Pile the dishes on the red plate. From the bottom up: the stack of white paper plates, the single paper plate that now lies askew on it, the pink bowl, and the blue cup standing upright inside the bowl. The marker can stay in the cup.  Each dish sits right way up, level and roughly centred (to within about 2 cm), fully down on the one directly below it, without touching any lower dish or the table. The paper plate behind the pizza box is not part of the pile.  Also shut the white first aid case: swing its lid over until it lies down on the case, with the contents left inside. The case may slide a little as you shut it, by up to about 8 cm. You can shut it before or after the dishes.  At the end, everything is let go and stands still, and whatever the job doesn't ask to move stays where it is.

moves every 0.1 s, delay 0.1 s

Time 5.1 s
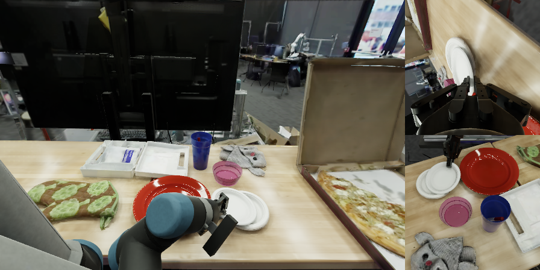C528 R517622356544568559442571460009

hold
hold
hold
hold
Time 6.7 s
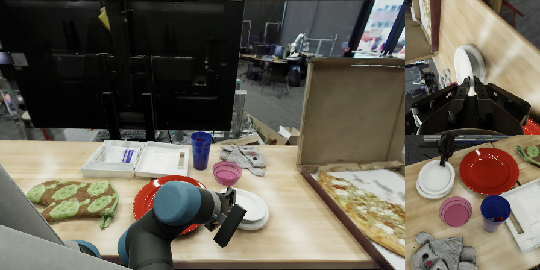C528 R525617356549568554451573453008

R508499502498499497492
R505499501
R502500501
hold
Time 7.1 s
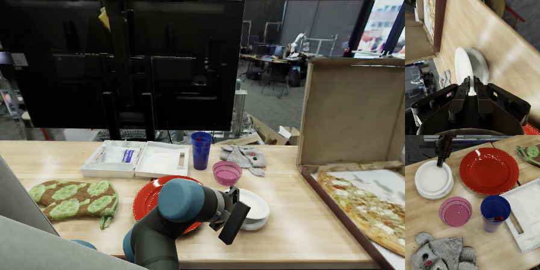C528 R527617356550568553452573451008

hold
hold
hold
hold
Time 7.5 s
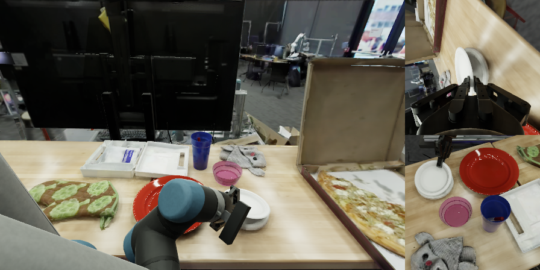C528 R527617356551568553453573451008

hold
hold
R500501501503500499492
R500503501506501497492
R500505501508501497492
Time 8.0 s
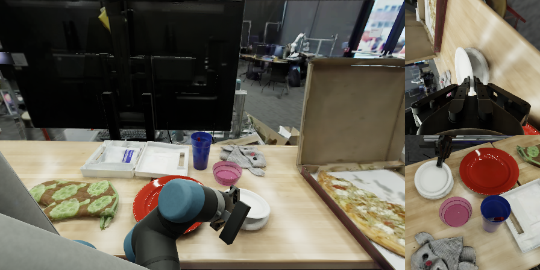C528 R527617356551567554454574452008

R499508500509501497492
R499510499507501498492
R499511499504501499492
R499509499502500500514
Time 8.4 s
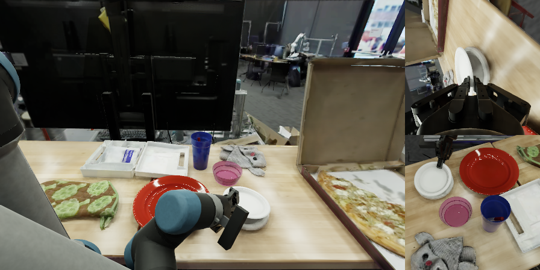C528 R527619357553562558456579457008

R499507498501500500511
R499505498501500501511
R499504498500500501511
R499503498500501501506
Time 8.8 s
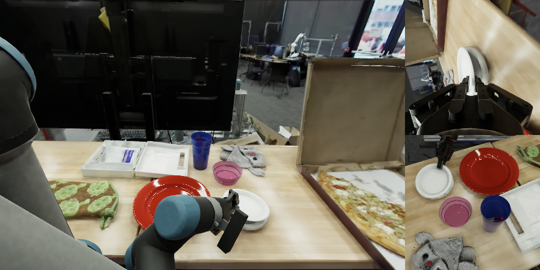C528 R527620357553561559456579458020

R499502499
R499502499
hold
hold
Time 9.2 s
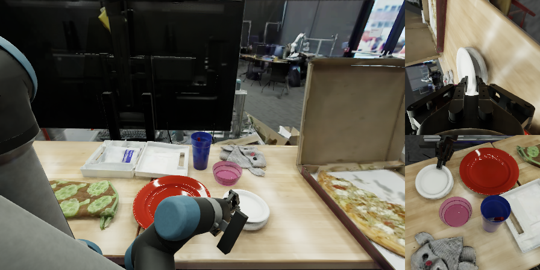C528 R527620356553561558455579458019

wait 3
R497497497
R495494494
R491489490
R488484486
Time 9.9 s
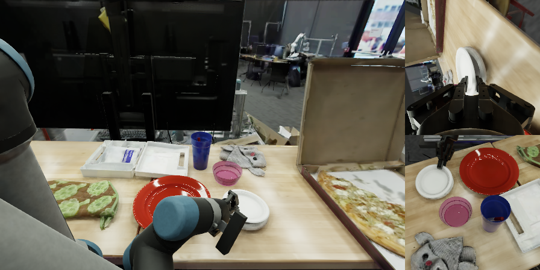C528 R526620356553562558454578458019

R488484486499500500512
R489486486498500501512
R491492490491500506512
R493498493485501511512
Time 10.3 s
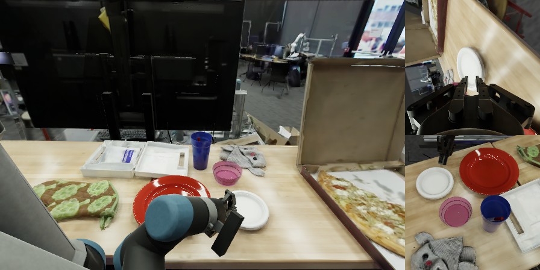C528 R523617353552563557454577457027

R496502495480501515500
R497504497477501517500
R498503498480501515500
R499502499483500512500
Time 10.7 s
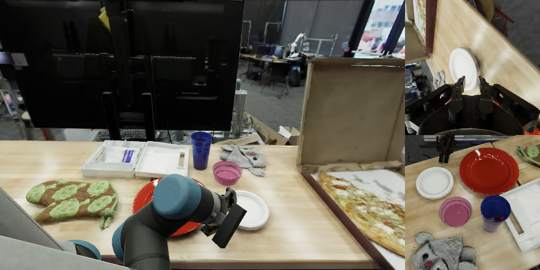C528 R522619352543578545444563446031

R499500500489500508500
R500498500494500504500
R501498500497500502500
R501498500
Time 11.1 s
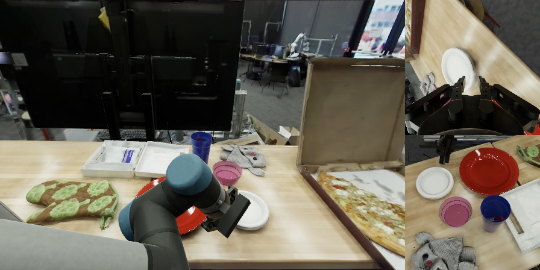C528 R522619351538584538440554441031

R502498501
R502498501
R502498501
hold
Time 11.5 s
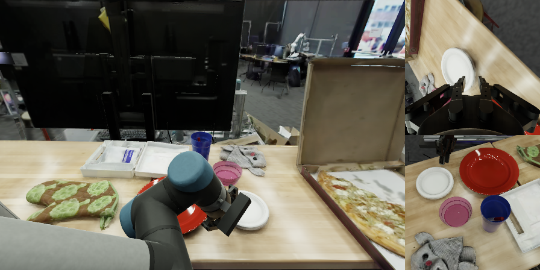C528 R522619351538585537440553440031

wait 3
R500504500
R501508501
R503515503
R505522505
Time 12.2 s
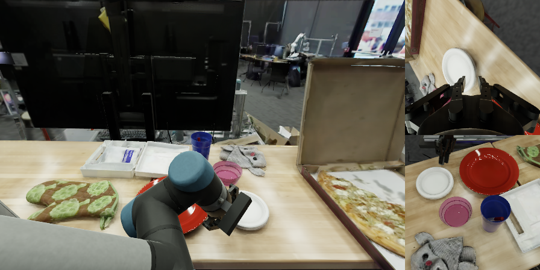C528 R523619352538584538440554440031

R505523506
R505522506
R505519506
R504516506
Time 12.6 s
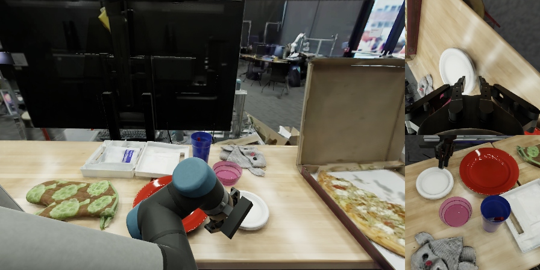C528 R524624353538584538440554441031

R504512505
R503508505
R503505504500500501469
R502503503500500501469
